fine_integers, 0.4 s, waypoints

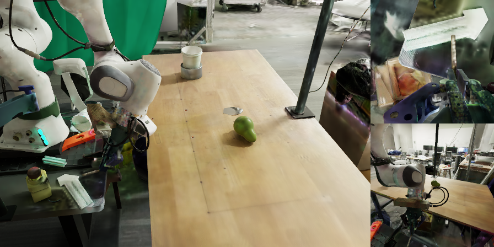R 217 -188 -37, -48 -17 -86, -34 94 0, 5. Camera 403 -874 612, 7 81 -59, 100 -9 0
21720,-18756,-3690,4510,-25768,1198,546

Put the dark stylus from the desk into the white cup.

26632,-11051,7633,6064,-27469,510,13
